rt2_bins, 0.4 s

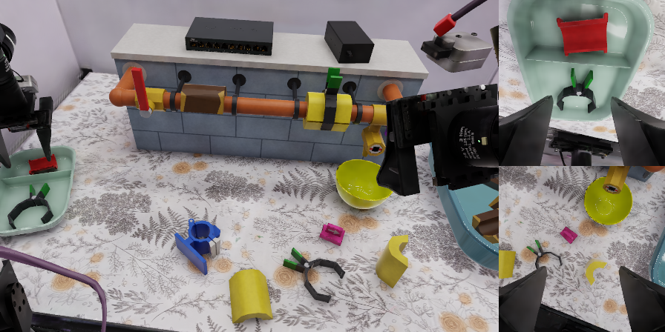R 216 -180 230, 71 28 -65, 38 -92 2, 83. L 310 455 78, 2 3 -100, 45 -89 -2, 66. Camera -113 2 519, 72 5 -69, 11 -99 4

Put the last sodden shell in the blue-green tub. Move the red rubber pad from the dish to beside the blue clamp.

0 135 214 146 133 109 118 26 141 131 122 144 92 135 71
